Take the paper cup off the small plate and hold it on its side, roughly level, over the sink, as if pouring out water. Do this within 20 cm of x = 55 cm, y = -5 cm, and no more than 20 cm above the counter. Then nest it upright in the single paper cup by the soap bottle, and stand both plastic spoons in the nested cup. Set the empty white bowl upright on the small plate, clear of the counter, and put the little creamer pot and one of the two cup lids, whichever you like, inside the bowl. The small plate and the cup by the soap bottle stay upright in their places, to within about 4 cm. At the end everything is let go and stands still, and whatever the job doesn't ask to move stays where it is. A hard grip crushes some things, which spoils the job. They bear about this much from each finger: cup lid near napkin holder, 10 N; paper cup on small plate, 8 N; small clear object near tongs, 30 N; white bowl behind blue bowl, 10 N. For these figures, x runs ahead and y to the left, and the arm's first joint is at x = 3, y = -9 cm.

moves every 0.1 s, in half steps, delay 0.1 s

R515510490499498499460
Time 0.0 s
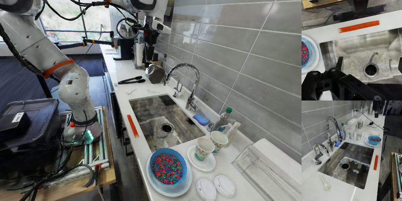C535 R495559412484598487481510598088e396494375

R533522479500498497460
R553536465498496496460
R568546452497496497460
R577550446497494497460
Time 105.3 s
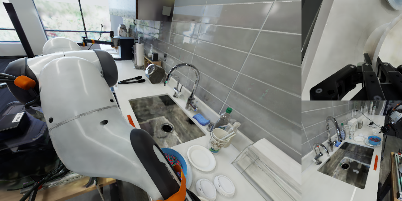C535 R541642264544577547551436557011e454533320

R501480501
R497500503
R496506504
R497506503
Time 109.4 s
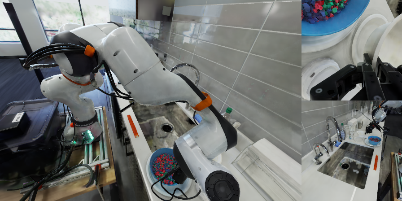C535 R568642327529578556537437568011e465521341

R506532520490496502500
R509534511492498503500
R506532506493498502500
R507534504494498503500
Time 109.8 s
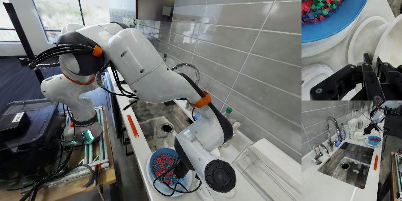C535 R570645332528580554536440571011e467522343

R506534503493498504500
R507536501494498506500
R507536501494498506500
R508536500494498506500
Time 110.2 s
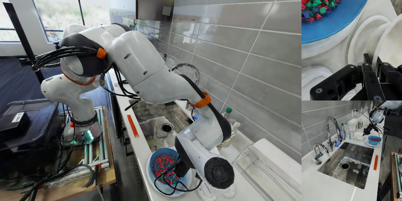C535 R571647333528580552537441572011e468522343

R510536498492498506500
R508532494493498504500
R507526493493498504500
R505522491496498504500
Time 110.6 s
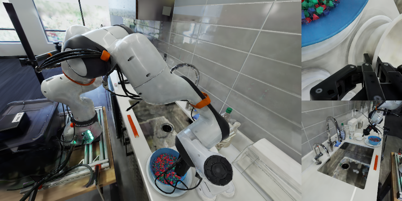C535 R571649334528581551537442572011e469523344

R503518489496498504500
R503518489496498504500
R504518490496496504500
R504516493
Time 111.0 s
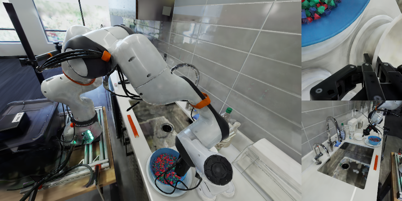C535 R571650333527582550538443573011e470524344

R506512497
R503508500
hold
hold
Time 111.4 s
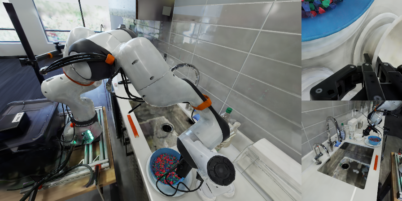C535 R572652333526583549538445574011e472525344

R497494500
R496494502
R496494502
R496496502
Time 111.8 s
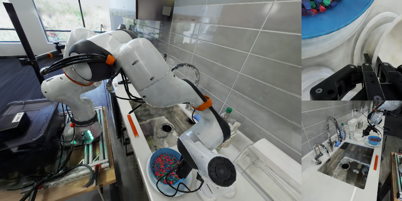C535 R572652333525583550537444574011e472526344

R496496502
R496496502
R497496500
R497496500
R497496500
R497496500
R497496500
R499496501
R497498503
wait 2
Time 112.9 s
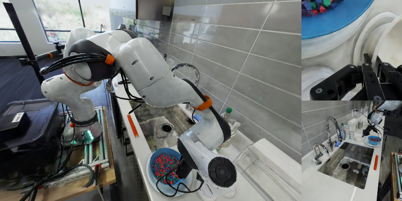C535 R572652332525583550537444574011e472526344

hold
R497500503
R497500503500500500540
R497498503500500500540
R499498501500500500540
R500498500500502500540
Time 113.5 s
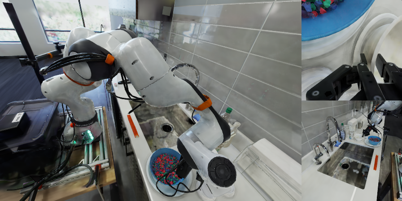C535 R572652333525583550537444574027e471525344

R493466487500502500540
R487436473500502500540
R482412461497496500539
R478400451493490499530
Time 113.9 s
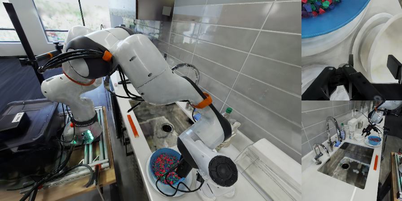C535 R571648331525583550537444574063e470523344

R482428452484478499521
R492462459477468501512
R502494466475458501500
R513512469473454499500
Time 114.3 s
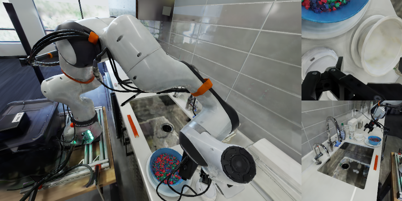C535 R568636325521586546530450581089e465518346

R520520467472452498500
R525522463472450498500
R527524460472450498500
R529524458472450498500
